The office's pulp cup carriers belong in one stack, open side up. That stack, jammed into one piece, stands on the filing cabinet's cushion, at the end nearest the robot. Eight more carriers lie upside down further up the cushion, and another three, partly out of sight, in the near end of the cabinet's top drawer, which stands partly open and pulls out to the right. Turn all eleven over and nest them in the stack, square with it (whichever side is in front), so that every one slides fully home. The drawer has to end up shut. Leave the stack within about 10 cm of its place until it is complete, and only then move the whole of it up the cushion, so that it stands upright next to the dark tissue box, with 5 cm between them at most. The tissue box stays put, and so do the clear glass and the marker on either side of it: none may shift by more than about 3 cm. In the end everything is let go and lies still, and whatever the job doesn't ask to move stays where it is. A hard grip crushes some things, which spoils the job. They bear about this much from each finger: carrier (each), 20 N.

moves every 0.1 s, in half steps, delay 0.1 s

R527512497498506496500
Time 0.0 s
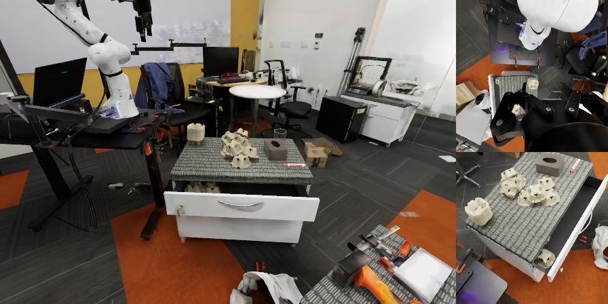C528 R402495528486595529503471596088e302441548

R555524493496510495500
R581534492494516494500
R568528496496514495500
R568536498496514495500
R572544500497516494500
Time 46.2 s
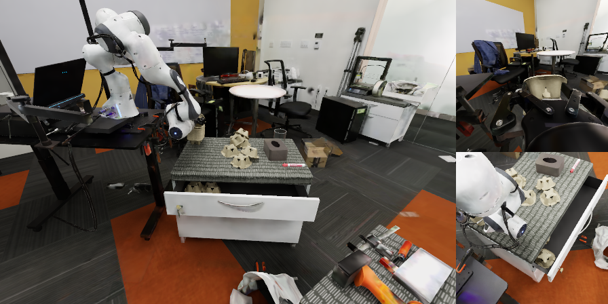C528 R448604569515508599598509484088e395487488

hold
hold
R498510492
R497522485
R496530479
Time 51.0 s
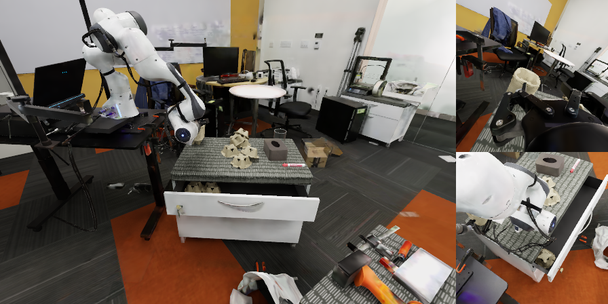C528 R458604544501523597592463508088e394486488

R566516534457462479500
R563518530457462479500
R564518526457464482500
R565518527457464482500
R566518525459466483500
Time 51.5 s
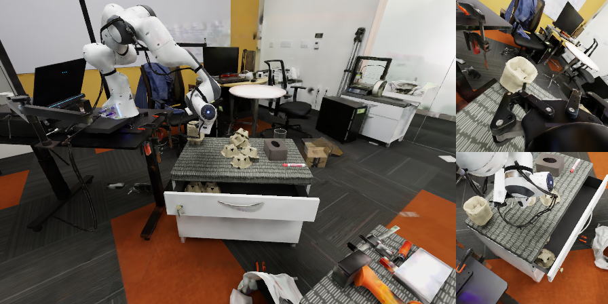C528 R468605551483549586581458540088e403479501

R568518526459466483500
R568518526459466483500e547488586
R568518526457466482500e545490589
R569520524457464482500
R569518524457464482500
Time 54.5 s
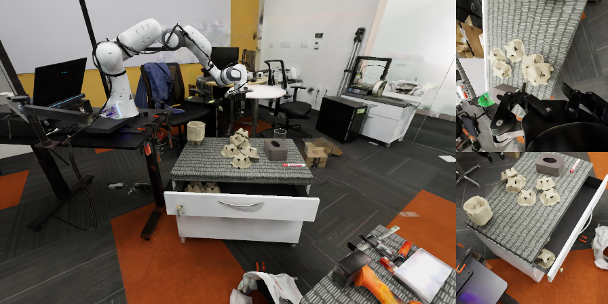C528 R522613576501591458483541589088e422494570

R522530513487488495500
R516526512490492497500
R512522512494494499500
R512520512495496497500
R510518511496496500500
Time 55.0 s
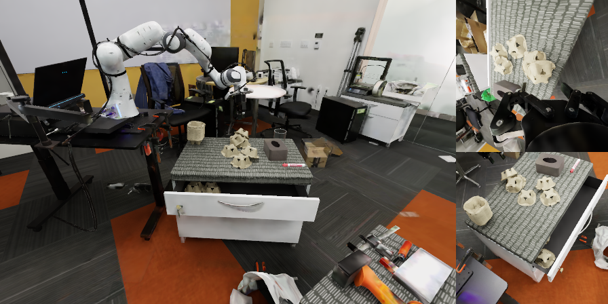C528 R524614576503589455481545587088e422497572

R507520511496496500500
R507518511
R507514509
R505506503
R504498500
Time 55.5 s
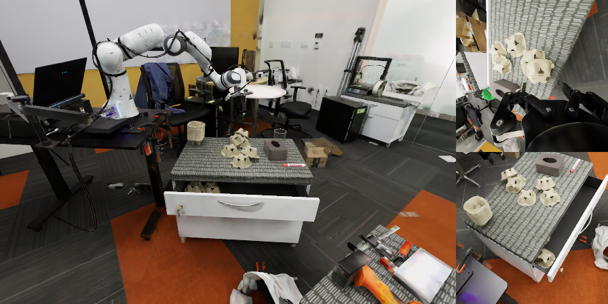C528 R524617578504588453480547586088e422500573

R502494497
R499494497
R497496498
R496498500
R496500500
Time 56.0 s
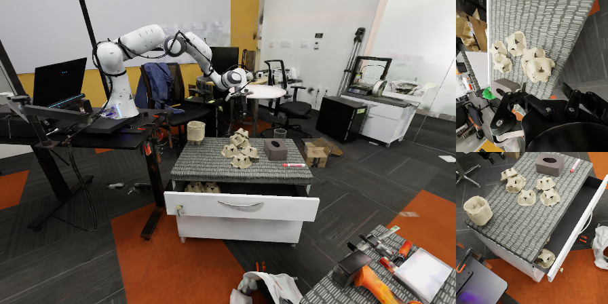C528 R525616578505588453480547586088e422501573

R496500500
R496500500
R496500500
R496500500
R496500500
R496500500
R496500500
R496500500
R495498501
R496498502
R498496503
R499496502
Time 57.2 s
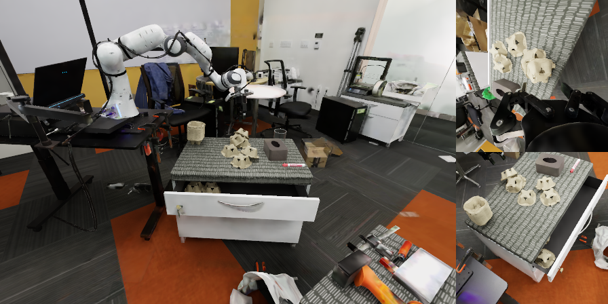C528 R525616577504588453480547586088e422501573

hold
hold
hold
hold
hold
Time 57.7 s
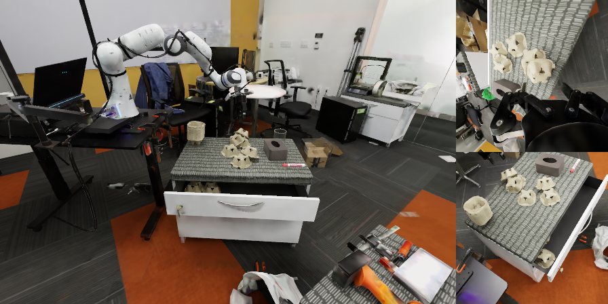C528 R524616577504588453480547586088e422500573

hold
R495518492499498497500
R489534484500498496500
R486548476500498493500
R490554466496500491500
R495536469495500492500
R502532473494500490500
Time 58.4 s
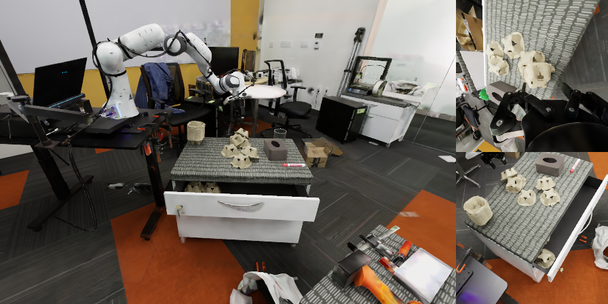C528 R521624574505589454478546586088e422500572

R509530477494500490500
R511532477494500490500
R511528481496502491500
R515528483496502491500
R516526484496500491500
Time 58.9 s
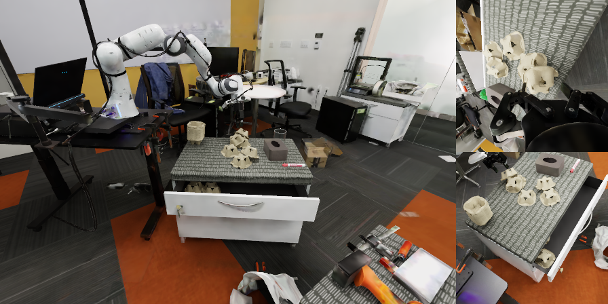C528 R520628572507589454479546586088e422501571

R516526484494500490500
R515524486493500491500
R515524486493500491500
R517524487494500490500
R520520489496500491500
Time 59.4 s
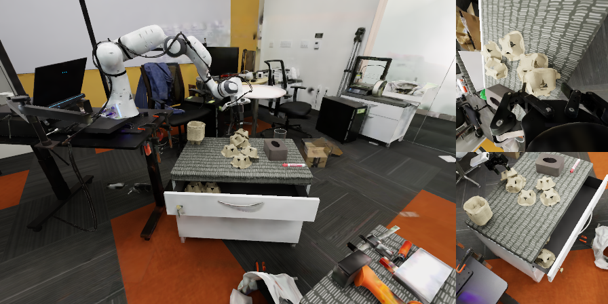C528 R520630570508588454479547586088e423502571

R519518491496500491500
R519516491495500492500
R518514492495500492500
R518512492495500492500
R519512495495500492500
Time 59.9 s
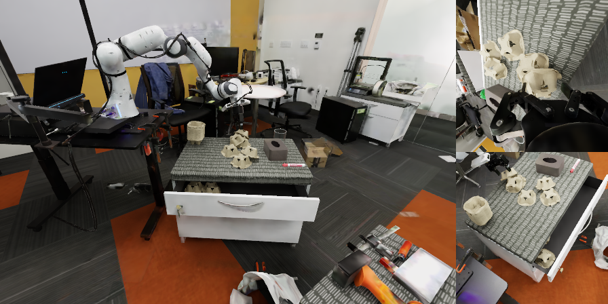C528 R520632569508588454479547586088e423503571

R519510495495500492500
R519510495495500492500
R519510495495500492500
R515508497497500494500
R511504502
R505500503
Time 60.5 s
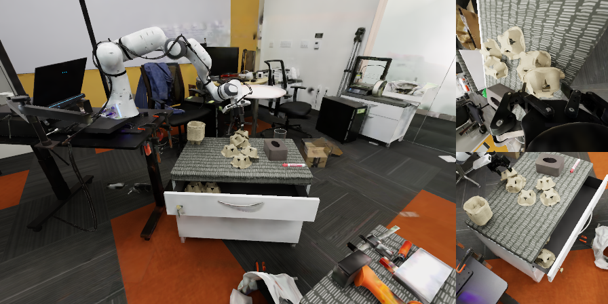C528 R523633568511587452481549585088e423505571

R502496504
R499496502
hold
R497498498
R497498498
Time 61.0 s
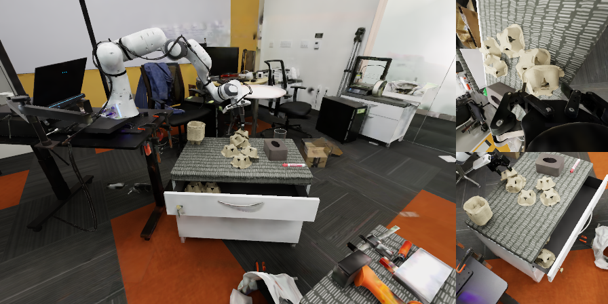C528 R523633569512587452481550585088e423506572

R497498498
R497498498
R497500498
R497500498
R496500500
R497500498
R497500498
R496500500
R497500498
R497500498
R496500500
R496500500501502503484
R496500500501502503484
R499494502502500501487
R505490503
R506482506
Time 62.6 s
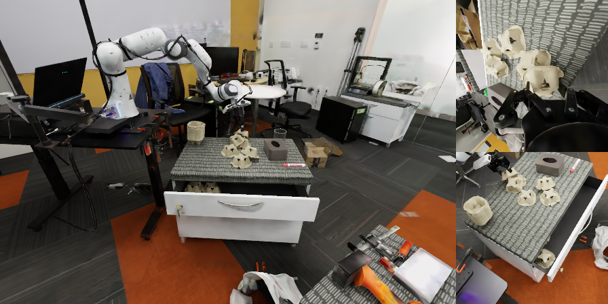C528 R523633568512587451481550585072e423505572

R505476508
R505464512
R501458514
R497450512
R494444510
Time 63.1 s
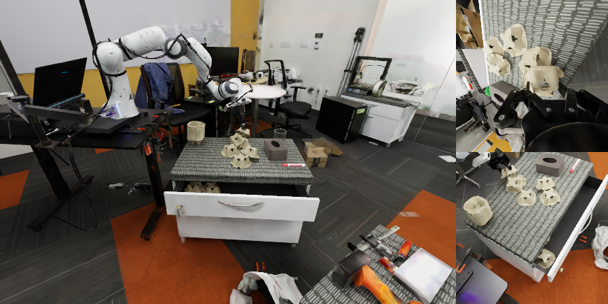C528 R525628569513587452483550585072e423503572

R489432507
R487420506
R485438505506540482500
R483458506512580460500
R483480506516614442500
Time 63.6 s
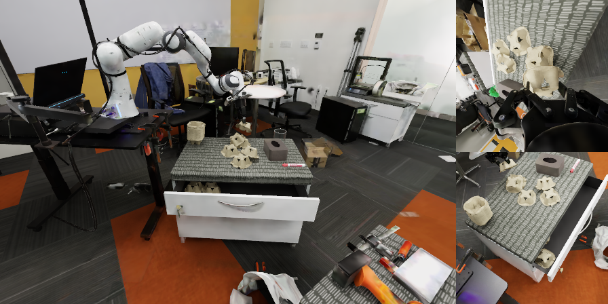C528 R526618569512587452500548588072e421496572

R483492506517628431500
R471484506524602456500
R458472508533572480500
R447458504541548497500
R441448498547538502500
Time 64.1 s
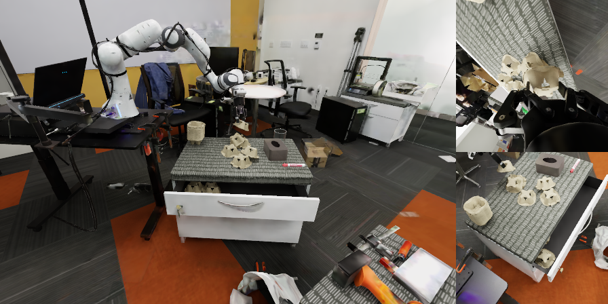C528 R521616570506591458561530573072e420490572

R433446500552534507500
R427446506552530510500
R422450510552526510500
R423450513552524510500
R423454513552524507500
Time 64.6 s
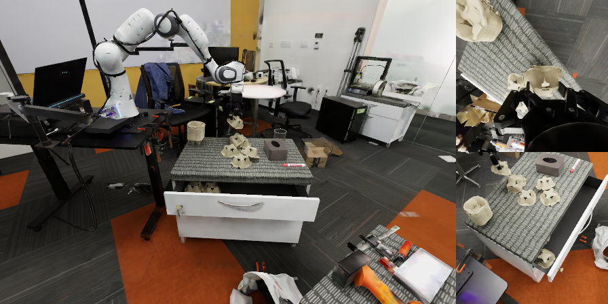C528 R510609568494599487575513565072e418476559

R424454511552524507500
R429458507547524507500
R437460505541522505500
R449466505536518502500
R465474507525512501500
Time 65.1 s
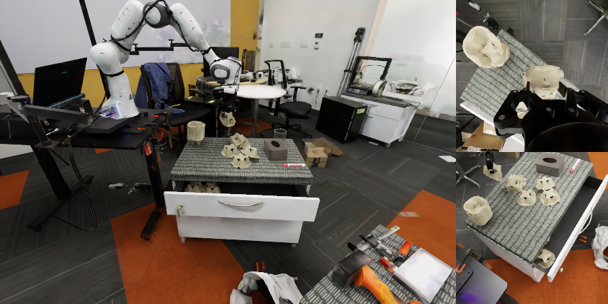C528 R498603569487598516584502554072e413466547

R473478507520510498500
R479482508517508498500
R480482507517508498500
R482482503517508498500
R484482500517508498500
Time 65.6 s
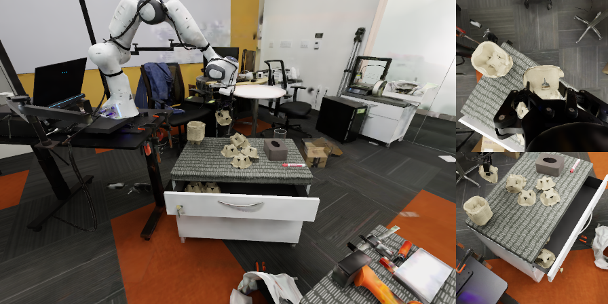C528 R493601570486595526587499549072e411463542

R484480500517508498500
R488482500515508497500
R493484500511506497500
R497486501508504495500
R501488503505502496500
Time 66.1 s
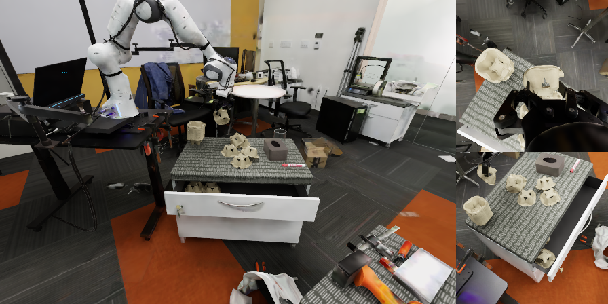C528 R490600569486593533589497545072e409461539

R502488504503502495500
R505488503503502495500
R504490500
R502494497
R501498498
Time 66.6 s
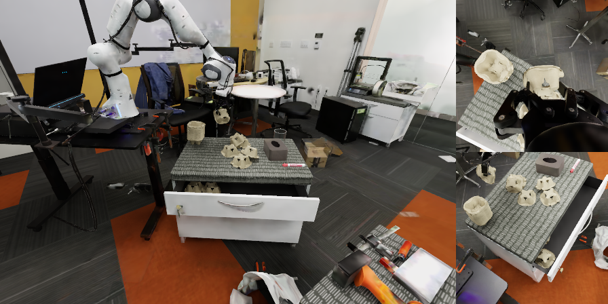C528 R491598570488593535589495545072e409460538

R501500498
hold
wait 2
R481494500514508504500
R461486500528516507500
R443482494539522509500
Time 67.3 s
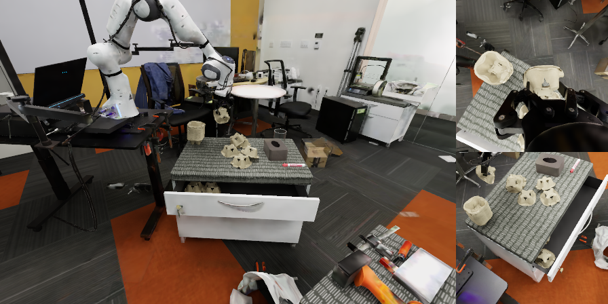C528 R489598571488591541591493541072e407459536

R433476488542524511500
R426474491544524512500
R423472497546524513500
R423472501546524513500
R425474502546524513500
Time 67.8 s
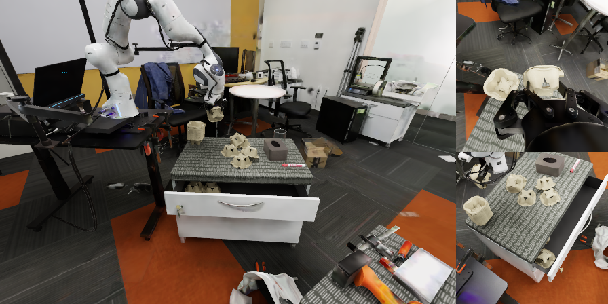C528 R477595569493575566597490522072e402457524

R426476503546526513500
R429476502547526511500
R431480503547526511500
R432482502547524511500
R435488504548526512500
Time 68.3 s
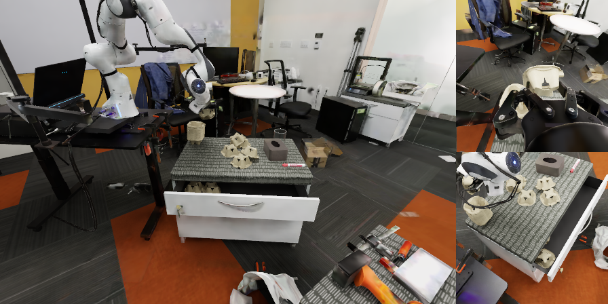C528 R463592568502553585600493502072e396458512

R438494503549526511500
R441504505551526512500
R444510504552526510500e496568424
R461520503552528510500e504586421
R474528501552528510500
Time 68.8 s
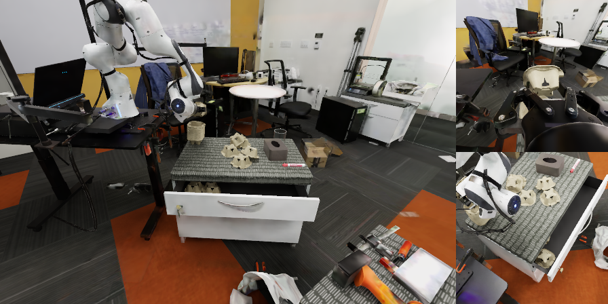C528 R449592568515527595599502484072e392464501

R491540499540520507500
R503548499526512504500
R515546497515506502500
R520540498509502501500
R520530498506500501500
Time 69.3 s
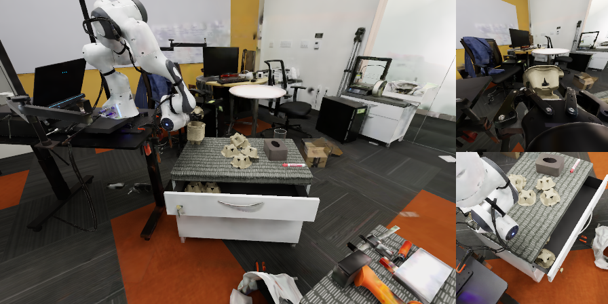C528 R446599569523513596597508475072e393476492

R515526495
R512522495
R508520495
R508518495503496502516
R506516497503496502516
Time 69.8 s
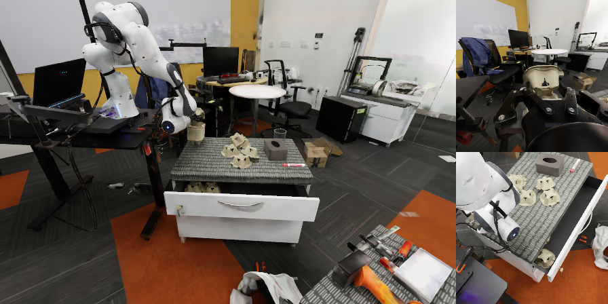C528 R448600569524512596596508475075e394479491

R506516497503496502513
R504514498
R503512499
R500508500
R499504502
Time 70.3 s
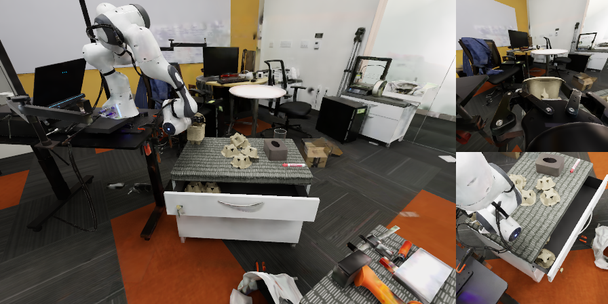C528 R449602568524511596597508475088e395480491

R497502501
R497498498
R497498498
R497496498
R495512488500496500500
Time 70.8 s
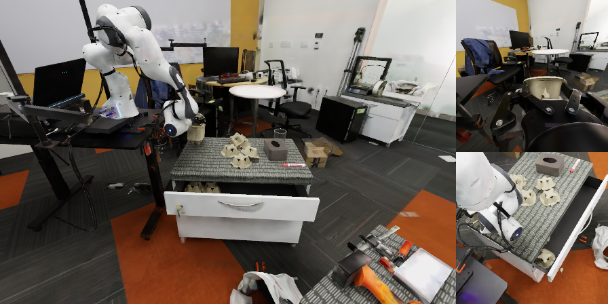C528 R449603568522511597597509477088e396482491

R494528478500492500500
R495544469502488501500
R496554467502488501500
R501546475502492501500
R503534483
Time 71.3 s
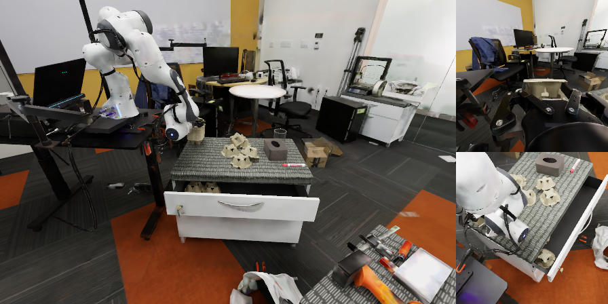C528 R446608563516512598598510483088e397486490

R505520484
R502510480
R500504468
R498502457
R499500443
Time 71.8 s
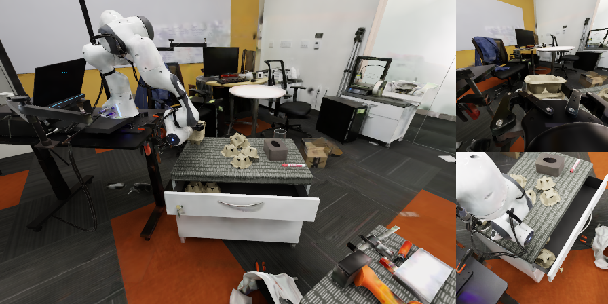C528 R446611558515511598598510484088e397489489

R497496433
R506486427
R513478431e487494490
R517474443e490492494
R527458446
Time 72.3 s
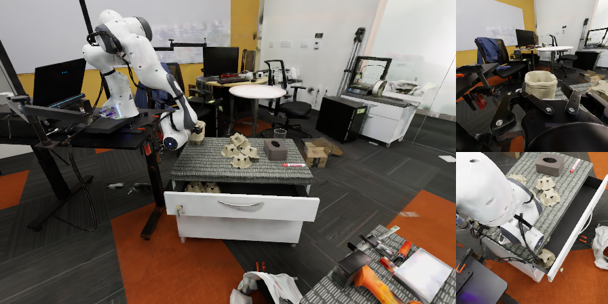C528 R446610546515511598598511484088e395489488

R538440443
R532448458
R519462472
R507478488
R500488496
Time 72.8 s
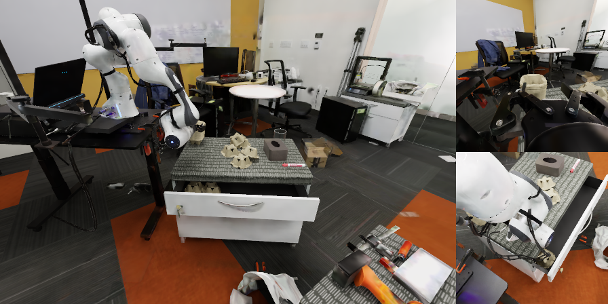C528 R451604539514511598598510485088e395487488

R498492499
R498492499
R498492499
R500494500
R501494503
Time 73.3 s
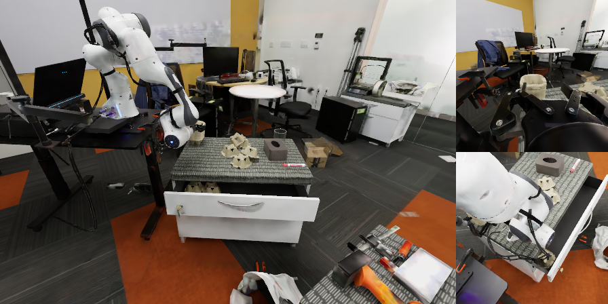C528 R451604539515511598598511484088e394486488

R501494503
R501496503
hold
hold
hold
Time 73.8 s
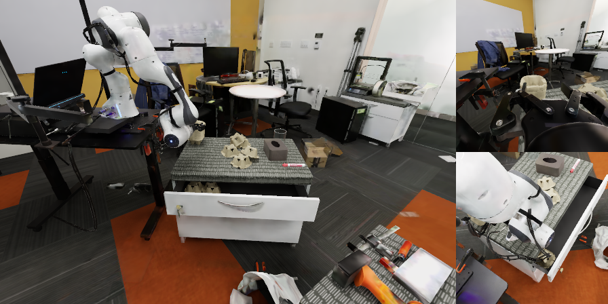C528 R451602539515510598598510484088e394485488

R502504501
R502504501
R502504501
R503504499
R503504499
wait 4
R522502506490508508500
R544504512481516517500
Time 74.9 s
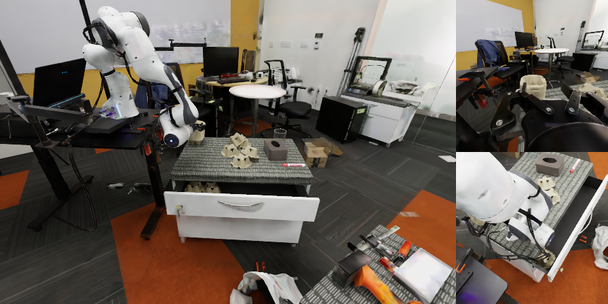C528 R451603539516512598598510483088e394484489

R563502519471524525500
R568496522467526532500
R569494524464526534500
R567494523464526534500
R566494522464528534500
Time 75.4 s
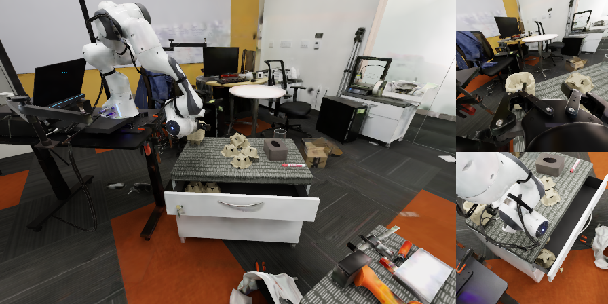C528 R465606542528534590592518465088e396475496

R564496521465528535500
R565498520465530535500
R565500520466530534500
R567500521466532534500
R568502522467532532500
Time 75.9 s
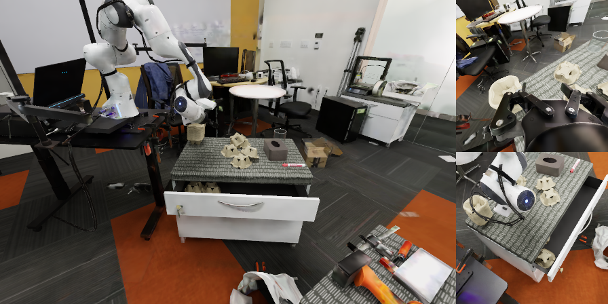C528 R477608545533560573579524444088e400465509

R571502521467532532500
R573504522468532530500
R578504521468532530500
R582508518467532529500
R583512516467532529500
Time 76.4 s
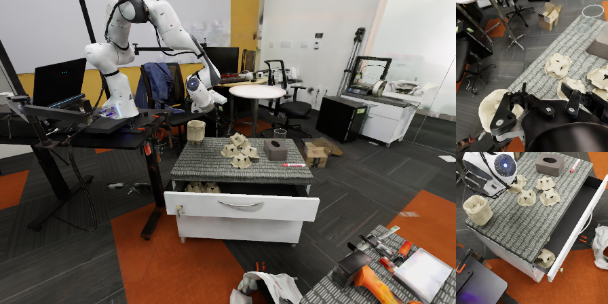C528 R488609548531581550562523425088e406462525

R583516516467530529500
R585520517467530529500
R584524515467530529500
R566526511474524520500
R561532510477522519500
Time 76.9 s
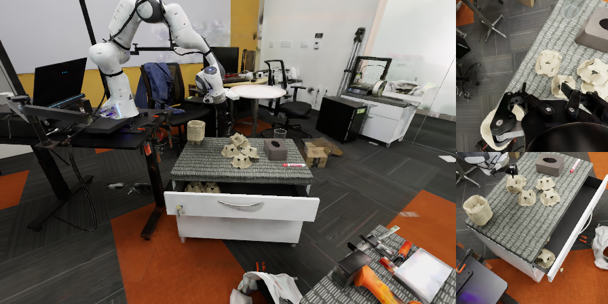C528 R500609551522594526545514412088e411464545

R554536506480520518500
R555536502480518518500
R545530506485512514500
R539530509487510513500
R534530509487510513500
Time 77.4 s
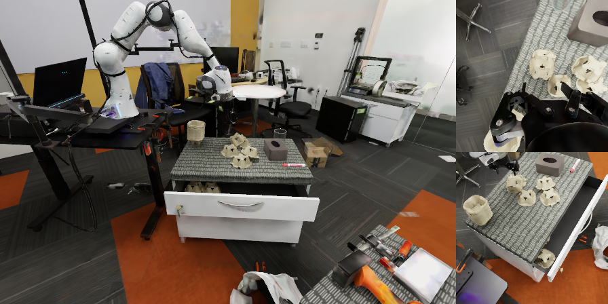C528 R507613552517598514534507406088e415469558

R531528507487508513500
R530526508487508513500
R529526510487508513500
R529526510488508512500
R527524509489506510500
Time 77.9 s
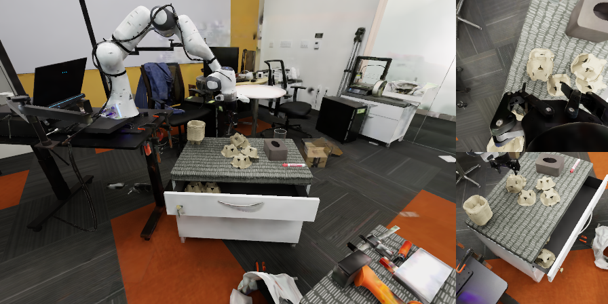C528 R509616552511599507528504404088e416474564

R523520509492504509500
R518514508493502508500
R515510506494500506500
R512508507497500505500
R511508509
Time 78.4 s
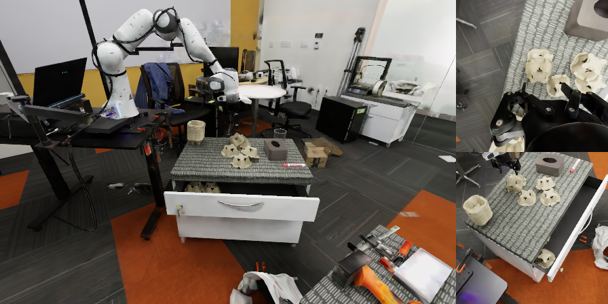C528 R511617552510599504526502404088e417478566

R511506509
R509506508
R506506506
R503504502
hold
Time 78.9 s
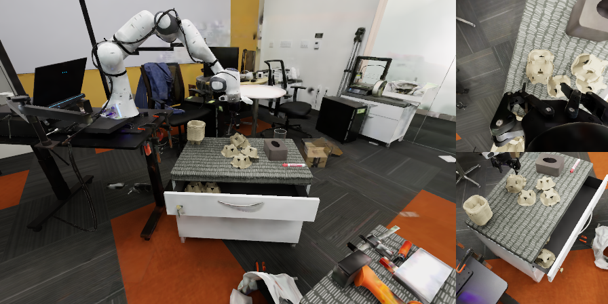C528 R512618553508600503526501404088e418479567

hold
hold
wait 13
R504524505
R511548509498500499500
R512548507
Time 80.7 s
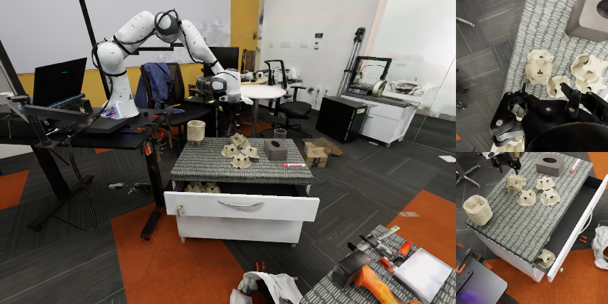C528 R512619553507600504526502404088e418481567

R520562505
R526566504496502495500
R531568502497502494500
R530558501497502494500
R530552501497502494500
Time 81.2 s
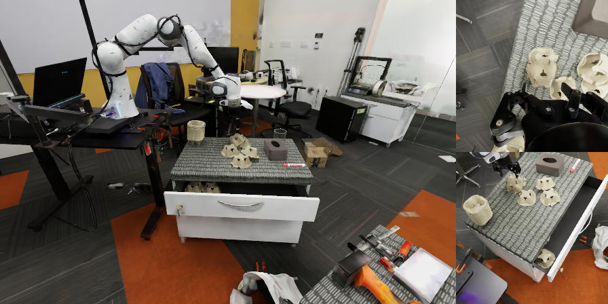C528 R512627554506600503527501404088e420486568

R528546500498502492500
R527542502498502492500
R525538501500502493500
R523538500499504495500
R523538500499504495500e507546511
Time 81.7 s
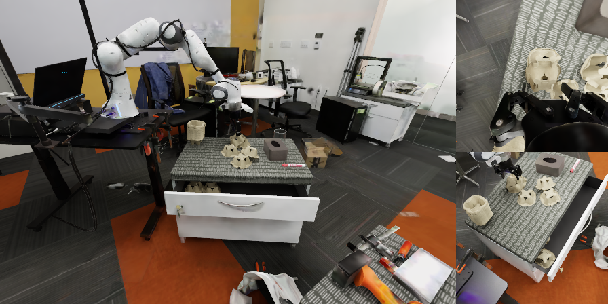C528 R513631554507600502527500404088e421491568

R522536502499502495500
R521534501499502495500
R519532500497502494500
R519526500497502494500
R519522500497502494500
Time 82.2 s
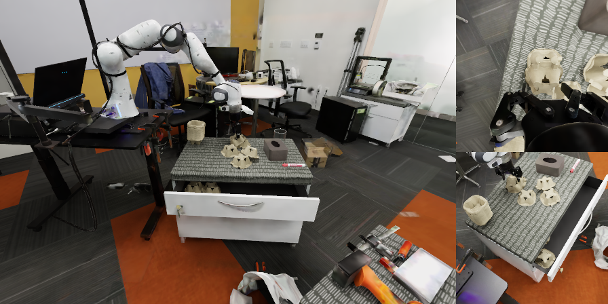C528 R514635555507600502526500403088e422493568

R519518500498502492500
R519518500500502493500
R517518498499502495500
R513516498
R510512499
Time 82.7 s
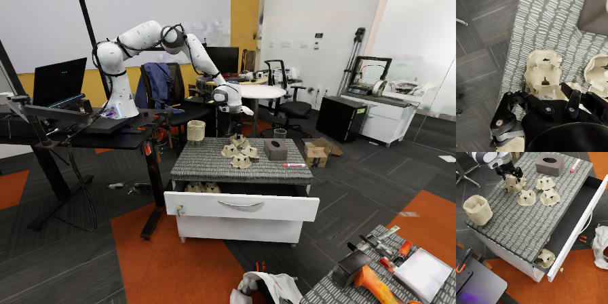C528 R515636554508600502524500403088e422495568

R507506500
hold
hold
R498496499
R497496498
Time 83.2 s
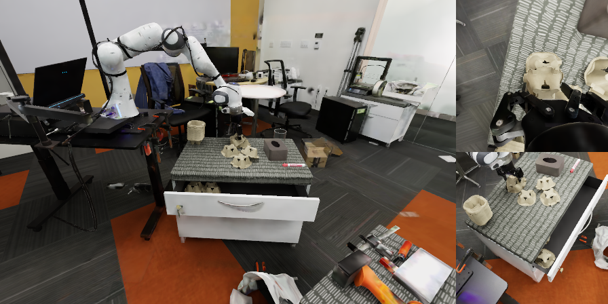C528 R517637554510600501525498403088e423497569

R496498500
R496498500
R495498501
R495498501
R495498501
R495498501
R495498501
R495498501
R495498501
R495498501
R496498502
R497496501
R499496502
R499496502
R499496502
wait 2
